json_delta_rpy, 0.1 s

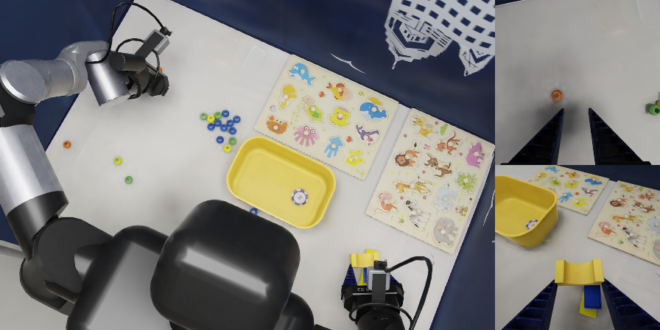R 234 -260 93, 70 34 -63, 43 -90 0, 60. L 466 353 52, 46 -12 -88, -23 -97 1, 36. Camera 36 -67 1397, 23 10 -97, 40 -92 0

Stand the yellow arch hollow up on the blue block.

{"right": {"position": {"x": -0.3, "y": -3.1, "z": -2.7}, "rotation": {"roll": 0.2, "pitch": -0.1, "yaw": -0.4}, "grip": 0.48}, "left": {"position": {"x": 3.3, "y": 4.7, "z": -2.3}, "rotation": {"roll": 0.3, "pitch": 0.3, "yaw": 0.5}, "grip": 0.33}}
